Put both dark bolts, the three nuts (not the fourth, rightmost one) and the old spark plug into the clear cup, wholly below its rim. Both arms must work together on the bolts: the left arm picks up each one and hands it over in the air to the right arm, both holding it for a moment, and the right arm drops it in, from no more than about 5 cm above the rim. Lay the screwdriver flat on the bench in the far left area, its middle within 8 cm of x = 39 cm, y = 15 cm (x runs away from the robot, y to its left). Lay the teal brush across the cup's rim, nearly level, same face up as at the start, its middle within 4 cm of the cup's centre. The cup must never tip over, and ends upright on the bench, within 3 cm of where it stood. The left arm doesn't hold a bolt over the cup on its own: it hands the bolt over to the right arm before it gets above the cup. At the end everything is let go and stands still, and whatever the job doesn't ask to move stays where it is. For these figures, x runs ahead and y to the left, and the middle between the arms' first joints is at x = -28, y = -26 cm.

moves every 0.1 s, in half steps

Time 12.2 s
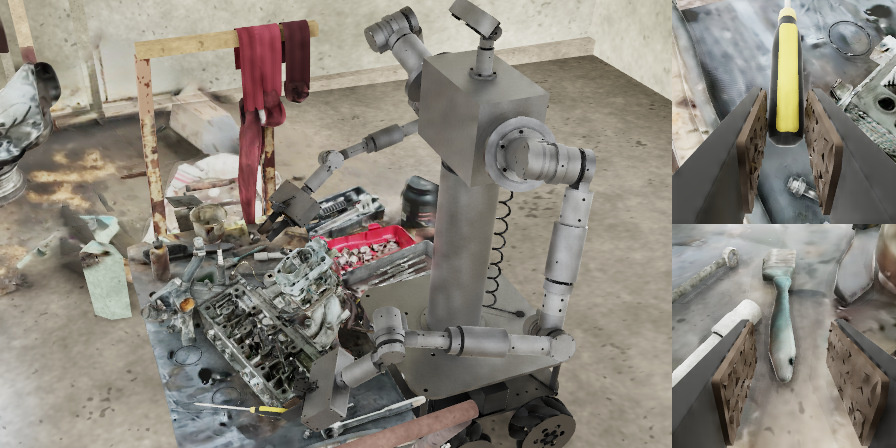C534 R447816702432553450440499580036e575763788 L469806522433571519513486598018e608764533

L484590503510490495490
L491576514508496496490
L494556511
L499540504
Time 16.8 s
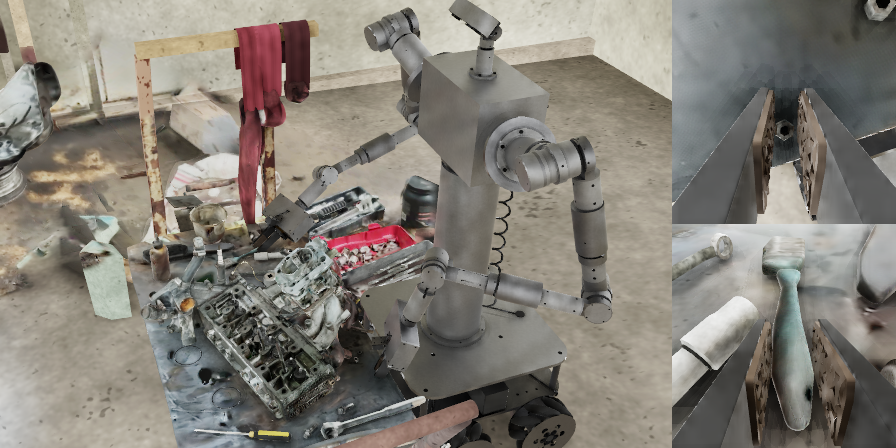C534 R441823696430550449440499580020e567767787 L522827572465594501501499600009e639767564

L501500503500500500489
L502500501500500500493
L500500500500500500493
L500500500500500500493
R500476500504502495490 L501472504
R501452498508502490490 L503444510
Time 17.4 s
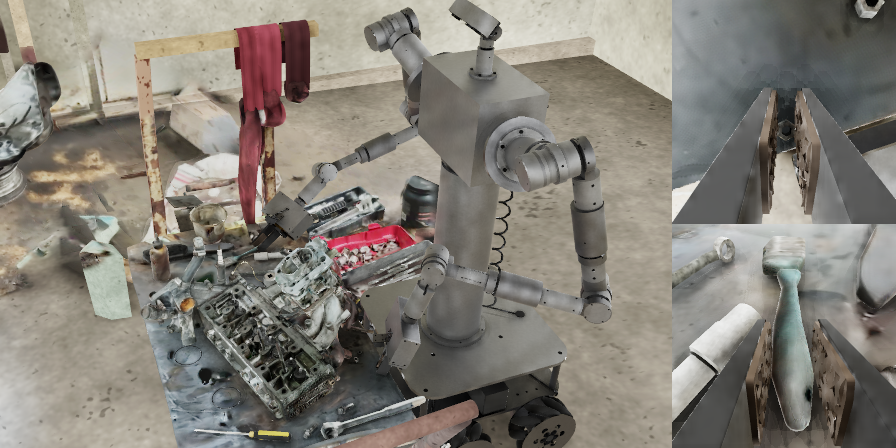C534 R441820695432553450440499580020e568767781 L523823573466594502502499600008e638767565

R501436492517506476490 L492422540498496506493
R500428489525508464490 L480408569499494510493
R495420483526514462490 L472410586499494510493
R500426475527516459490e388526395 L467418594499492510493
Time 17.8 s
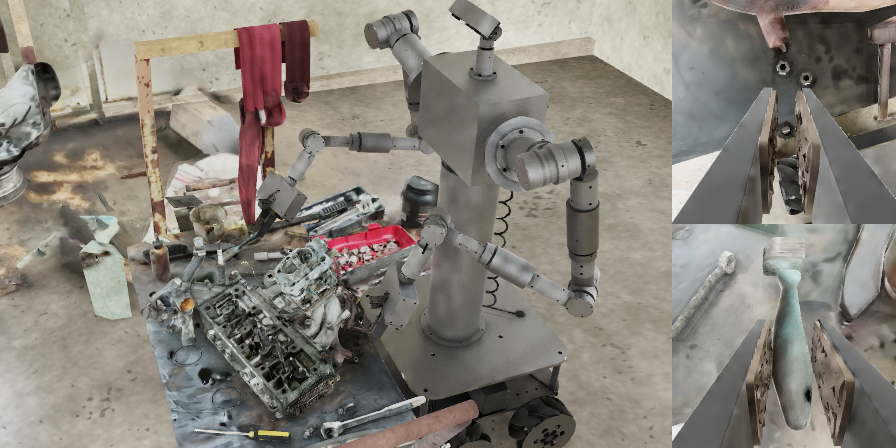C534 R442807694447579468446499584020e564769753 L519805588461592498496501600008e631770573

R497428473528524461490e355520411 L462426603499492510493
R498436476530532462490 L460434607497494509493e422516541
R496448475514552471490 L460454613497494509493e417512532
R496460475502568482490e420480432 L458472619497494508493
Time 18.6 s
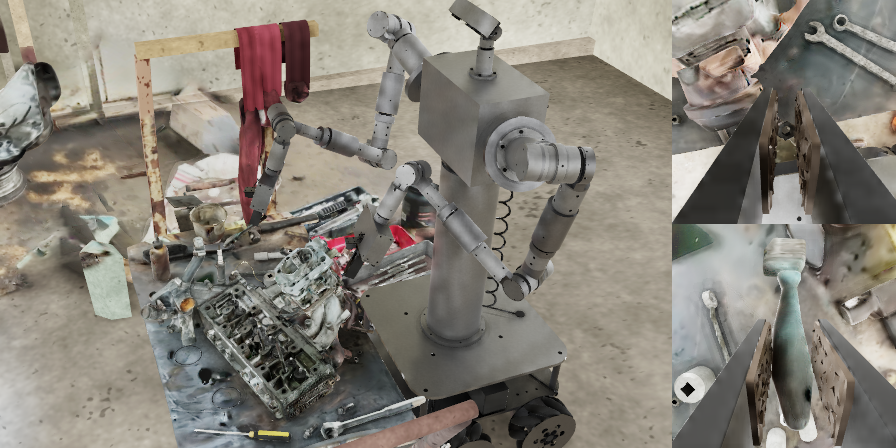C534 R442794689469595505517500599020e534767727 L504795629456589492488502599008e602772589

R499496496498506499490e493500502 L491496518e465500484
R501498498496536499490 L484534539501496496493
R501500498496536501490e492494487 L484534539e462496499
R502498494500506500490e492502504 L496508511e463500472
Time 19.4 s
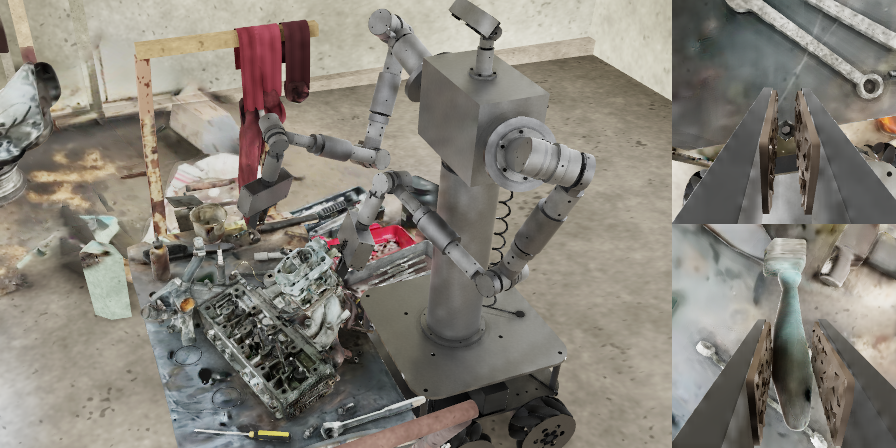C534 R442797690476594526572500569019e528763721 L497815645464593494484500599008e586771589

R483528526531536509490 L473570512502500494493
R486524521525522507490 L486556504
R489516513520514505490 L493538502e478498473
R494508506510508501490e473498505 L498520499e478498473
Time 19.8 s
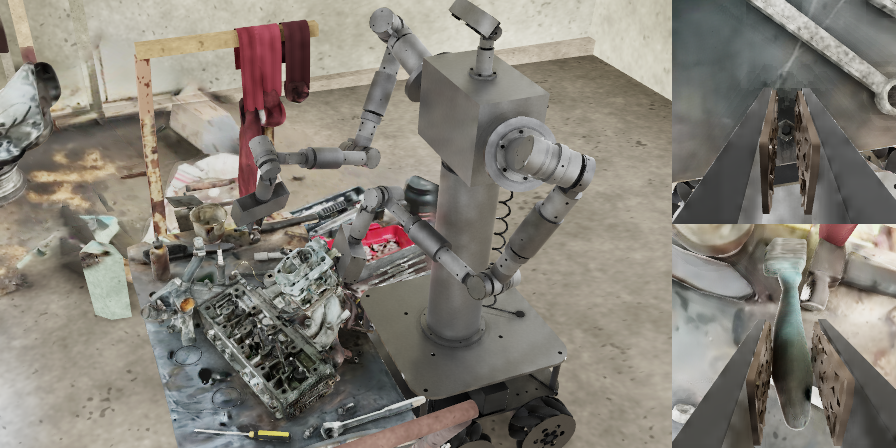C534 R440802694478587545583492556019e521761720 L494826646466594495483499599008e581770586

Re483502511 L498504495
hold
hold
hold
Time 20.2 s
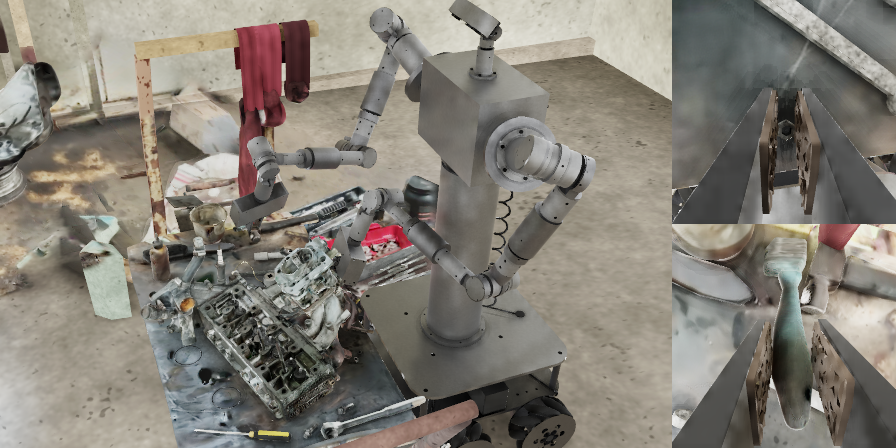C534 R439802695478586546583492555019e519761721 L494827646466594495483499599008e580770584

hold
hold
R495502513502494501490 L500498500500500500540
R493504527502490501490 L500498500500500500540
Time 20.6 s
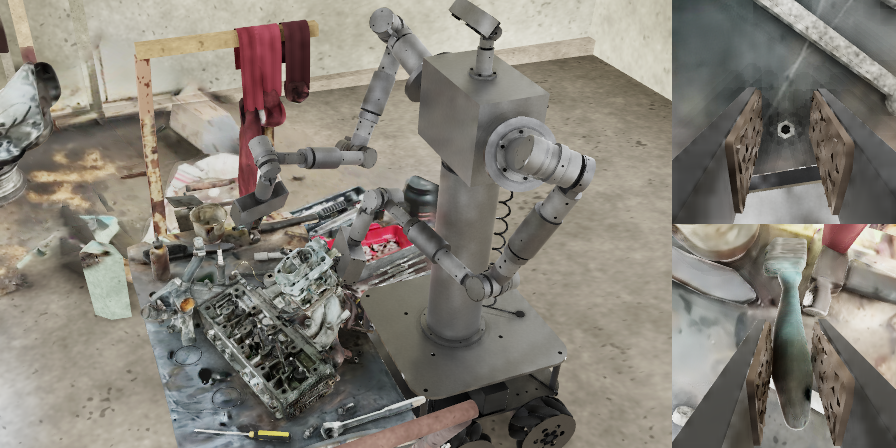C534 R439802696476586545581492558019e519762722 L494826646466594495483499599035e580770584

R493508532502490501490 L504474501500502500536e479496482
R493508533502488501490e497520544 L508448501500502500513e470492477
R494506530502490501490e493518544 L518418491499510504500
R492506529504492501490 L531396485496516505500
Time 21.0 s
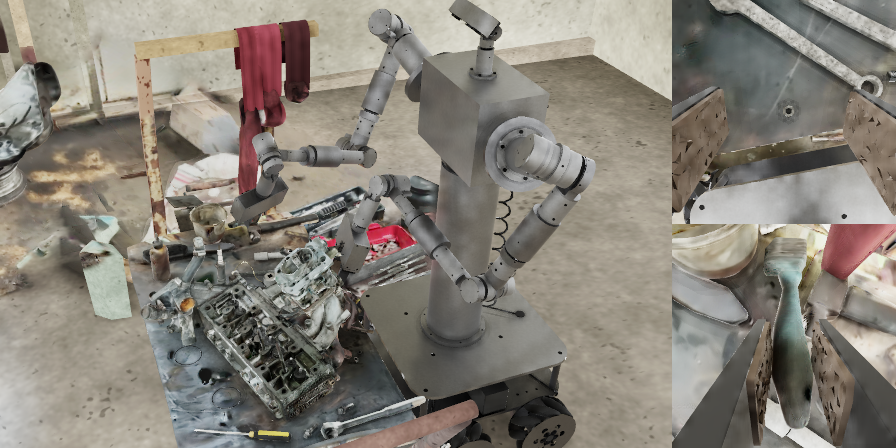C534 R437803702472585545576492564019e519766729 L497812645464593496489500599059e577769579

R495504515 L535396466495520507500
R499502504 L536400451497522508500
L541424425499524508500e513502415
L543446407499526508500e532500390
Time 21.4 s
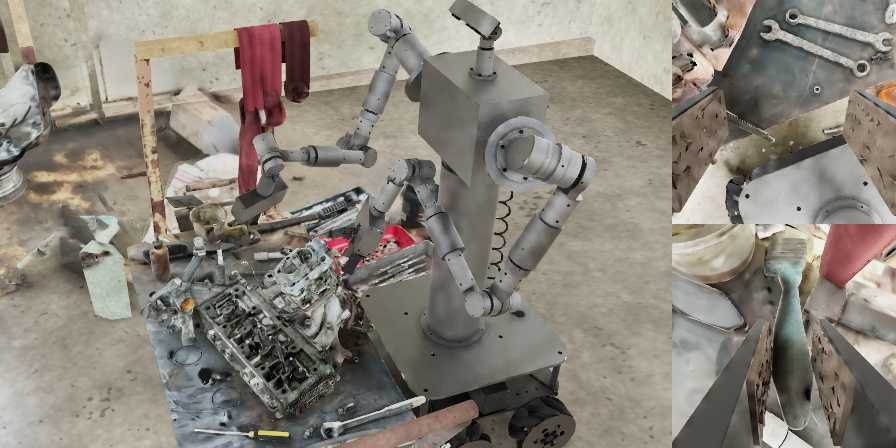C534 R437804704472585545576491565019e520767731 L505793633458591502507501600059e579769566

L538464392499524508500
Re490502511 L535474387501524509500
Re489502513 L531482382502524507500
L527488380500524506500
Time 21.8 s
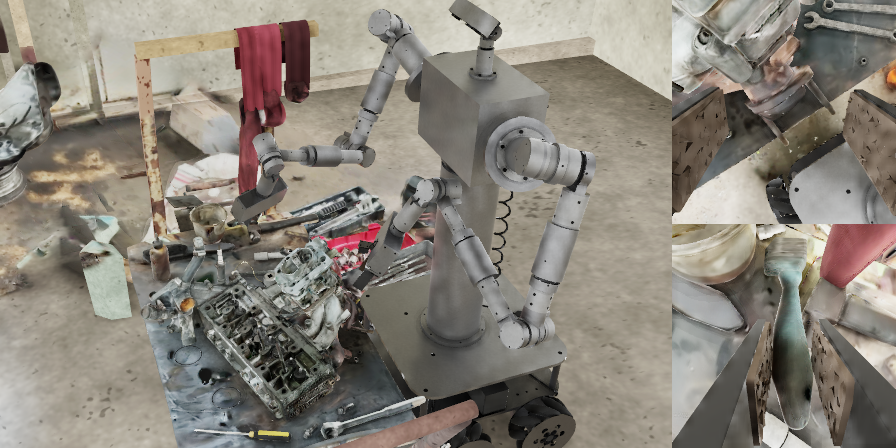C534 R436804704471585545576491565019e519767732 L512787610454588512527502596059e594764538

L517496379502524507500
L511506377502524507500e629428386
L503522378502524505500e627418405
L493534381504524506500
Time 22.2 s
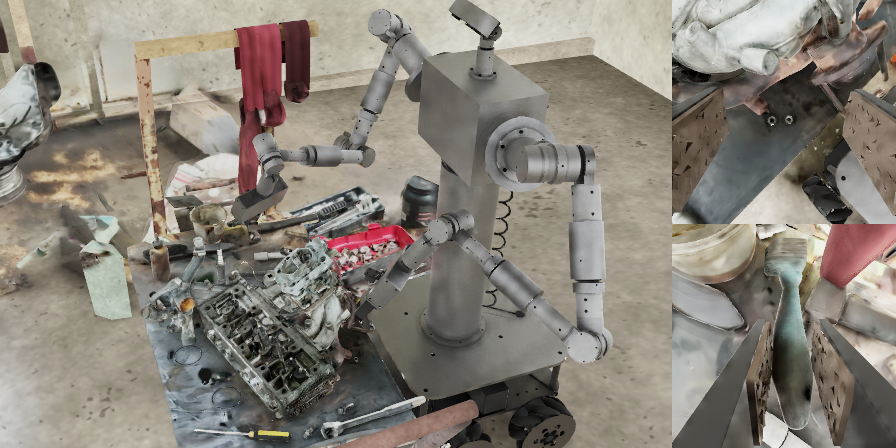C534 R436804704471585545576491565019e518767732 L513789585452585524546501589059e618749515

L486542383504524506500
L486546383503524503500
L484546388505524504500
L479548391507524505500
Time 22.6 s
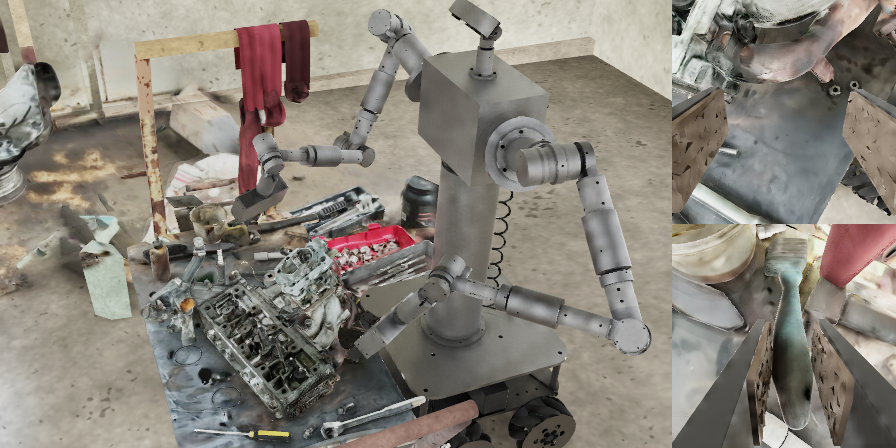C534 R436804704471585545576491565019e518767732 L509799561456582536564500577059e628731502

L475552402508522503500e488466475
L474556412506522502500e474496491
Re492502510 L472556441503518503500
Re492502510 L473552469504512501500
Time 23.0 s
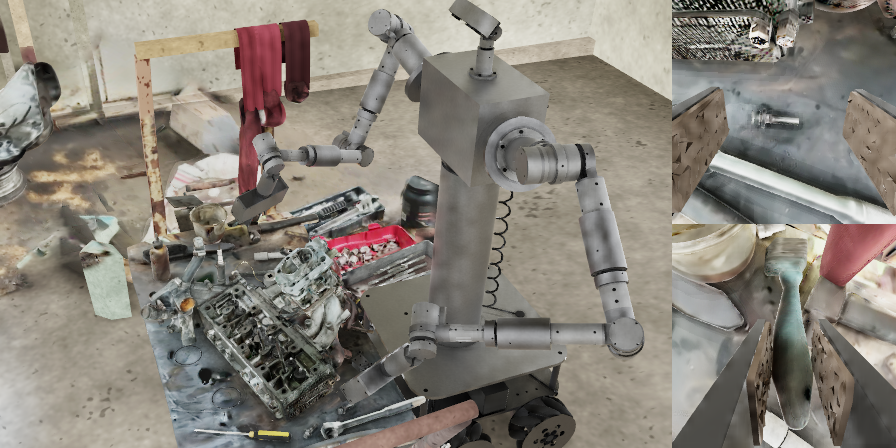C534 R436804704471585545576491565019e517767733 L504812545460580545575500566059e624729499

L479542488504508501500
L487532500
L495516502
L497504501
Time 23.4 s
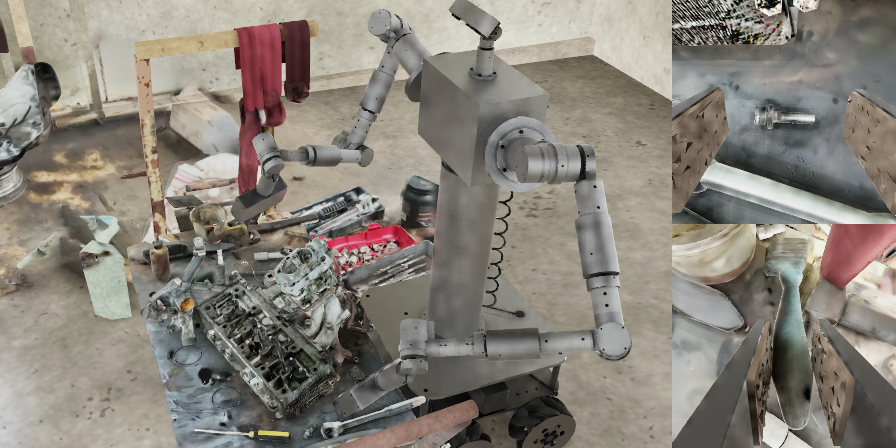C534 R436804704471585545576491565019e517767733 L503818545462579548576498564059e620733500

hold
hold
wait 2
R496498511498492499490 L496516505500506500500
R492498523499486497490 L492532510500510500500
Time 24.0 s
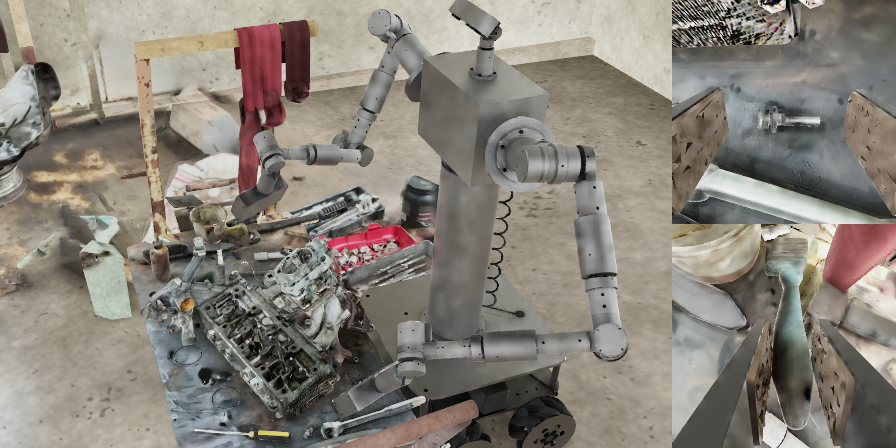C534 R436803705470585543573491568019e517768735 L501820545462579549578499562059e619734501

R490502528499486497490 L492532510500506500500
R488502528499486497490 L493526508
R486502529501490498490 L495518507
R484502528500492500490 L496514505
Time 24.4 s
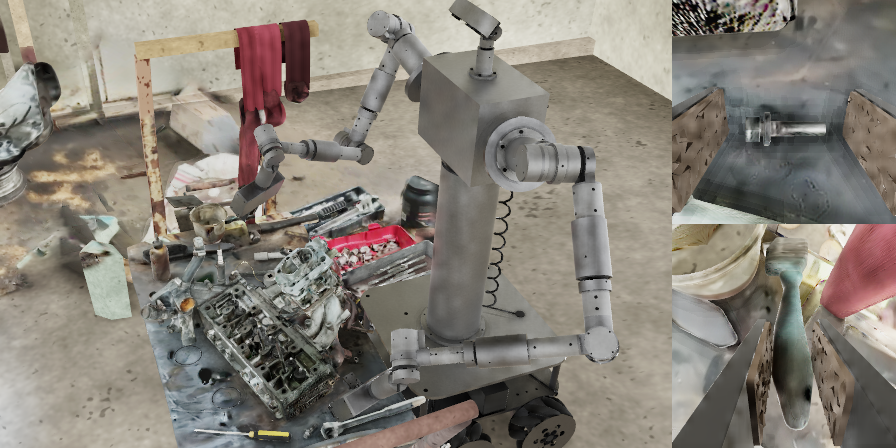C534 R433803710467586540566491575019e518769741 L501825547464579550579498561059e616737503

R481504525500492500490 L497510503
R479506524500494500490 L499506504
R479512518499496497490
R480518514497500497490
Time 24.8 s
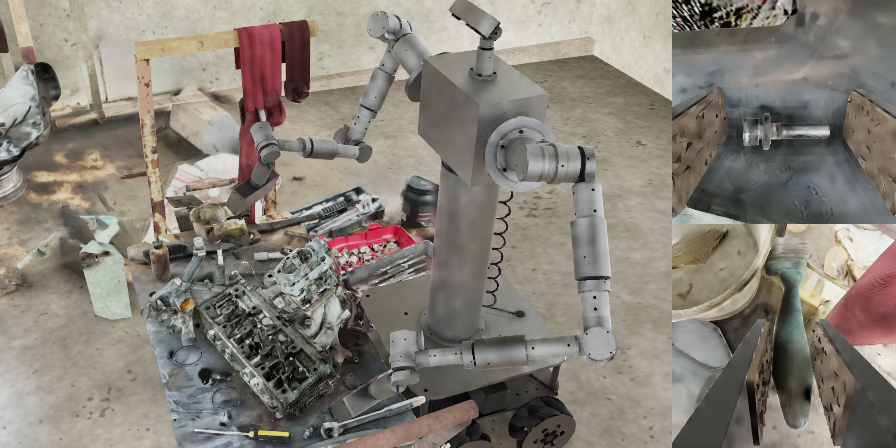C534 R428805715466586537563491577019e517770745 L500826547463579550579498561059e616737503

R495506502491502490490
R509490493486500486490
R510484489486504486490
R508484488486508485490
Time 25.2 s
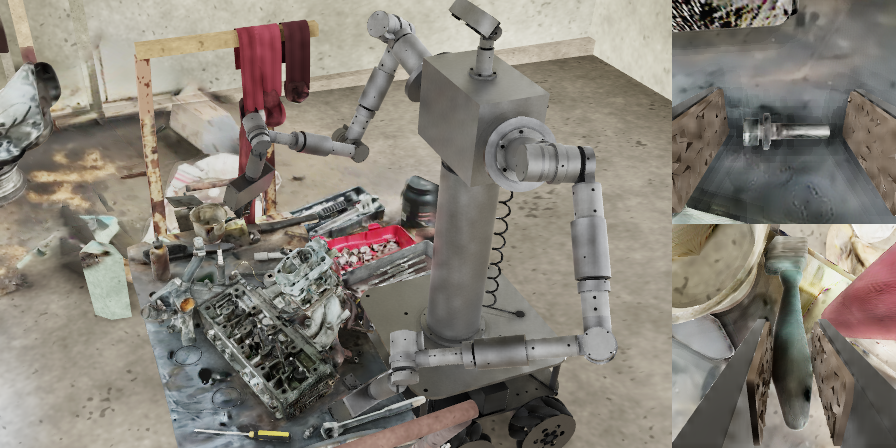C534 R429804714476592530564492576019e514769743 L500826547463579550579498561059e616737503

R505482487484508486490
R503482486483510488490
R505486485485514488490
R504488482487514489490
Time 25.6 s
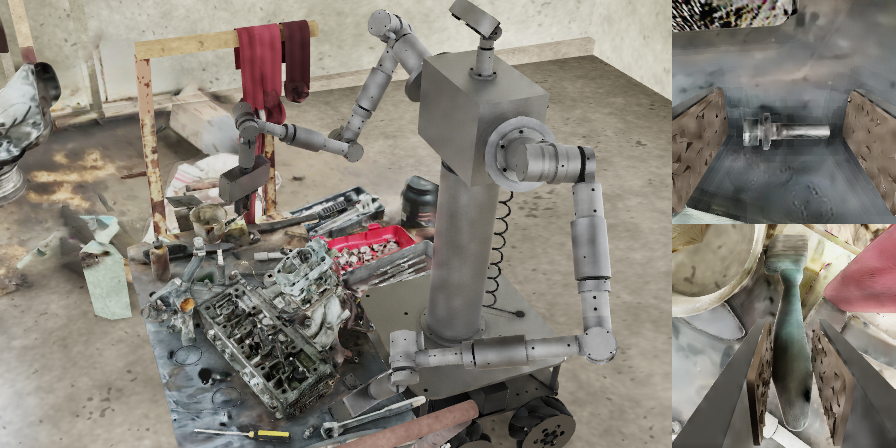C534 R430801712487597521570494571019e510766739 L500826547463579550579498561059e616737503

R505490479488514492490
R507492475487516493490
R507492475489514496490
R504494476492514497490
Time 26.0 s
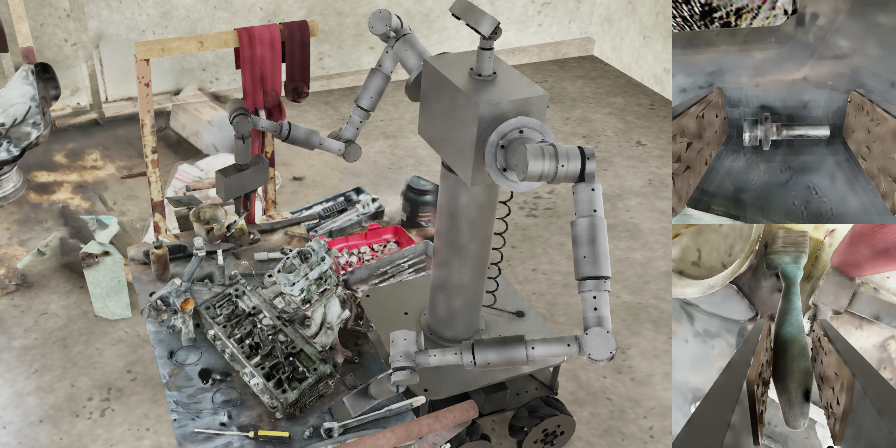C534 R431799707493599514578497563019e509764735 L500826547463579550579498561059e616737503

R502498488497508497490
hold
hold
hold
hold
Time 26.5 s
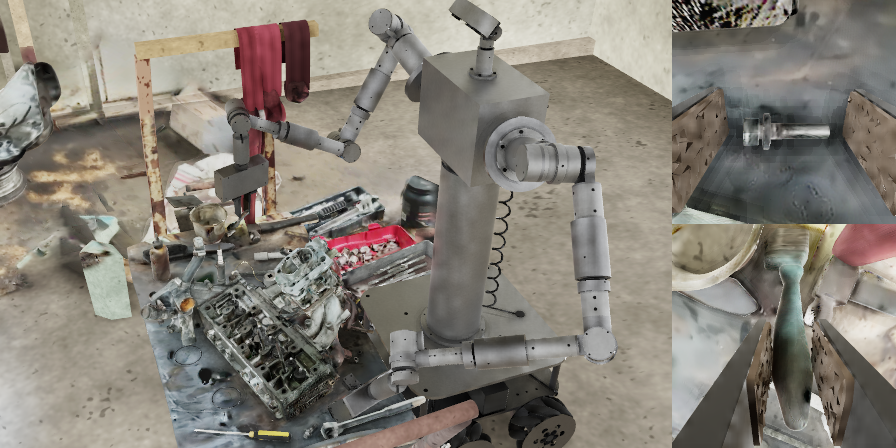C534 R431799706494599513579496561019e508764734 L500826547463579550579498561059e616737503

R508502490 L500500500500502500460
R515504482 L500500500500502500460
R516502478 L500500500500500500460
R514502477 L500500500500500500460
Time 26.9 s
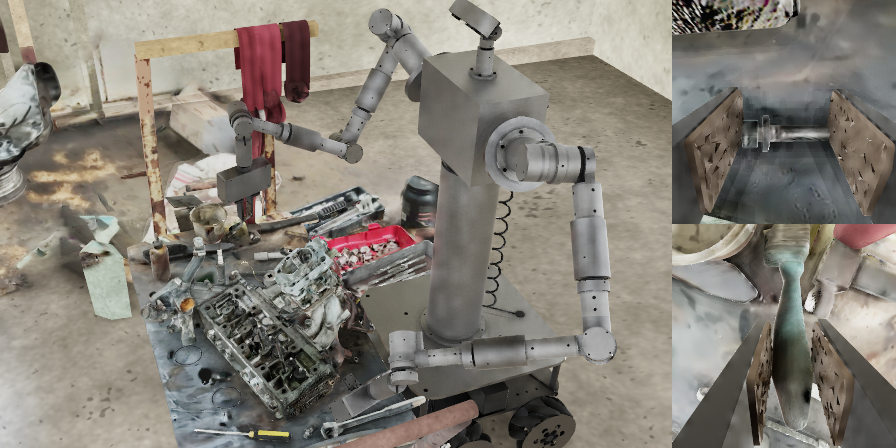C534 R434799702495599513579496561019e510764732 L500826547463579550580499561042e616738503

R514502477 L500500500500500500460
R516500478
R515500480
R513500481
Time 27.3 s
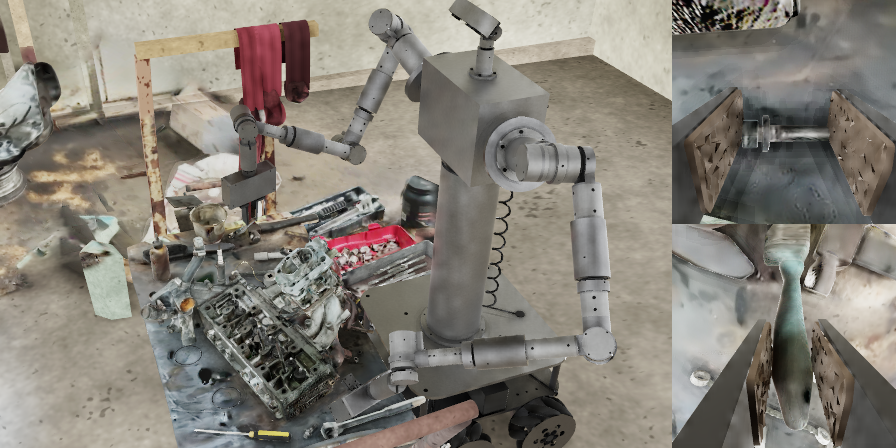C534 R438800698495599513579496561019e512764730 L500826547463579550580499561042e616738503

R505488491
R497476501
R497476503
R497480503
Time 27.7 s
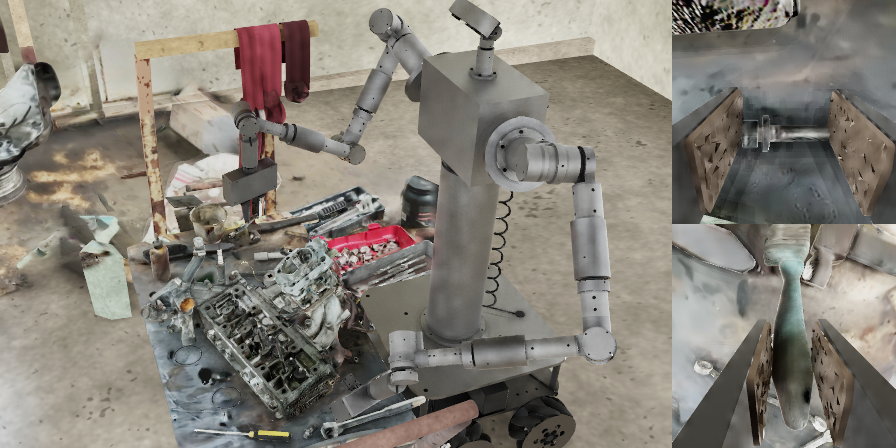C534 R438796697495599513579496561019e511763729 L500826547463579550580499561042e616738503

R497490501
hold
hold
hold
R494512504506504508490
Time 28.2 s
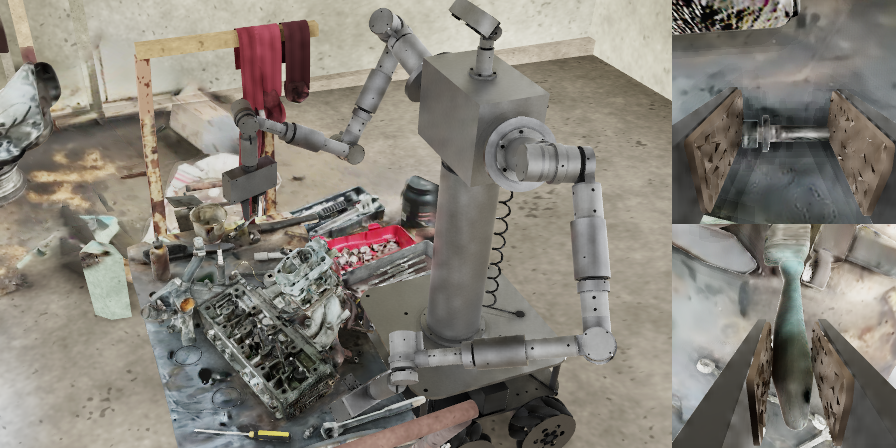C534 R437795697494599514579497561019e511763729 L500826547463579550580499561042e616738503

R491522507510510514490
R491528507512512515490
R491528507514510515490
R490526511514508514490
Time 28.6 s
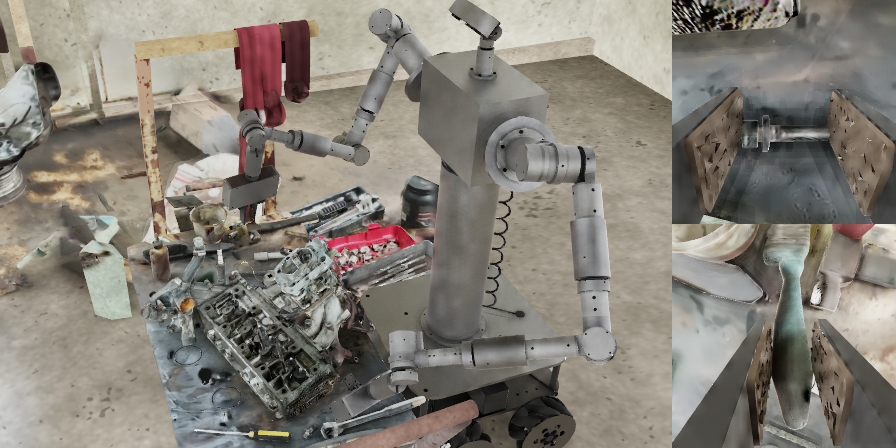C534 R435800699484596524584501554019e515765730 L500826547463579550580499561042e616738503

R489524513517508512490
R490526516515506512490
R490528518513504511490
R494526511504504506490
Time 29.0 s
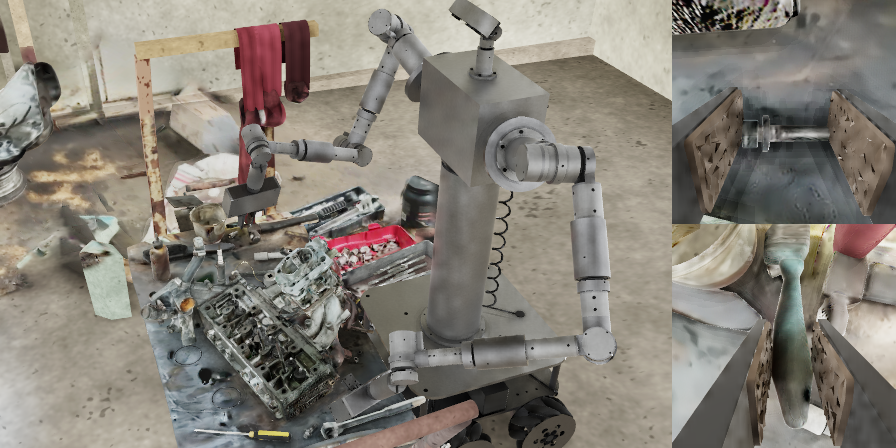C534 R433806702478591534586503550019e516766731 L500826547463579550580499561042e616738503

R497522501
R501502490489502494490
R505484480481504489490
R502480482479506488490
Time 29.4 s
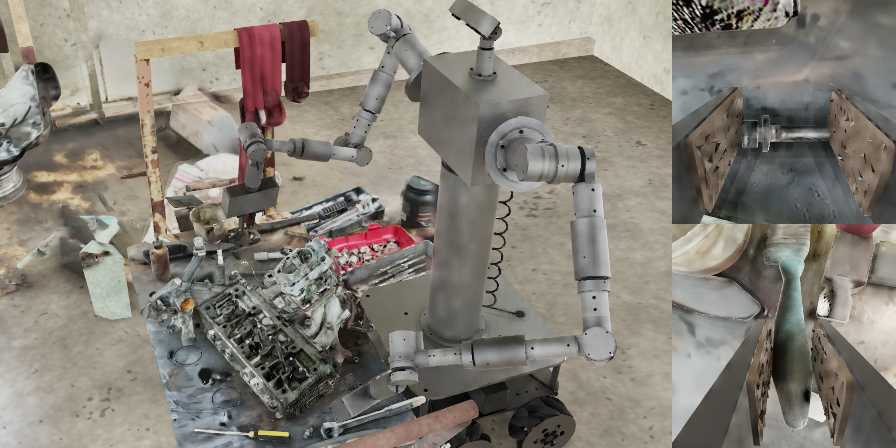C534 R433806700483595526588503548019e516765731 L500826547463579550580499561042e616738503

R502480482477506486490e475490498
R502480482477506486490e475492498
R502478484477506488490
R505480480479506488490
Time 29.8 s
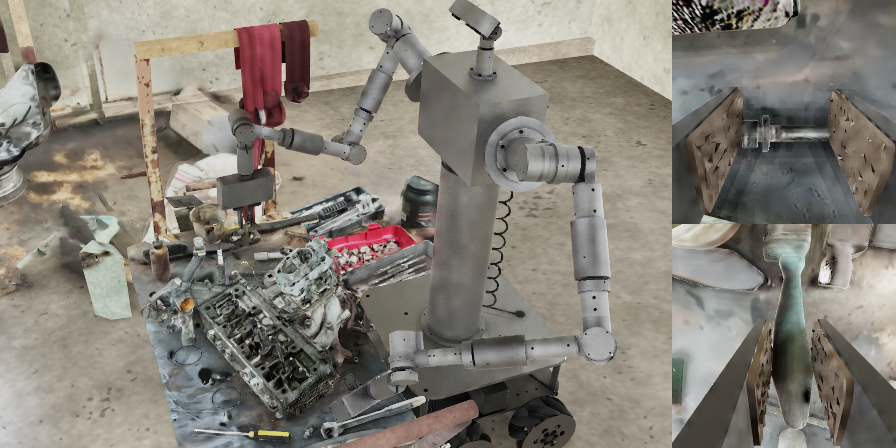C534 R434802697494599509590501543019e512763729 L500826547463579550580499561042e616738503

R509484475480508491490
R511488470483508494490
R513492469487506493490
R511484474500500500490
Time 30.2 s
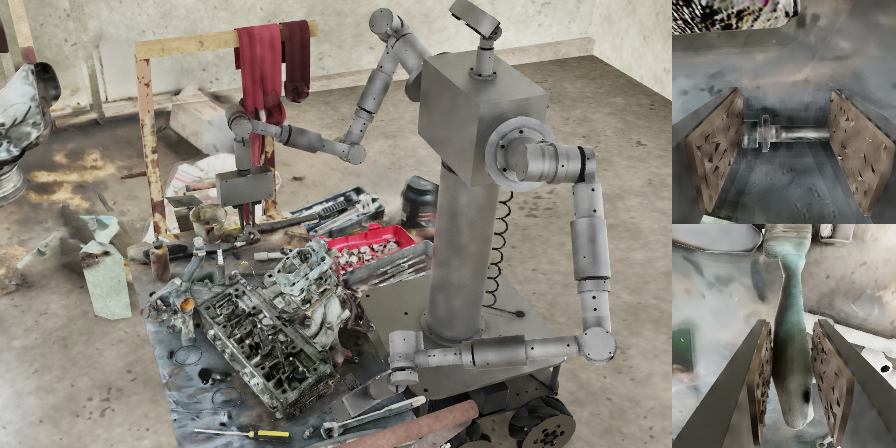C534 R436799691499600499592501539019e512762726 L500826547463579550580499561042e616738503

R507472479513496507490
R514478473514488507490
R518488468514480507490
R518494466514478507490
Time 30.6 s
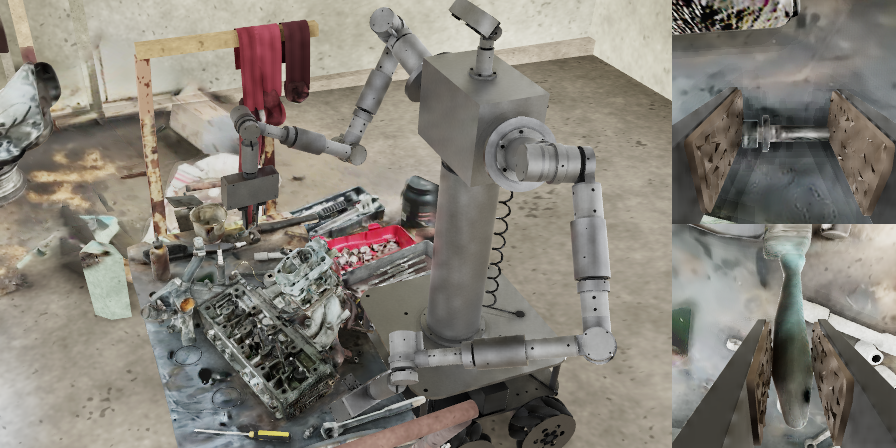C534 R439795685493599509588502548019e512761724 L500826547463579550580499561042e616738503

R518496466513478507490e496500501
R516498474509484505490e492500504
R509498480507488505490
R503498491504494501490
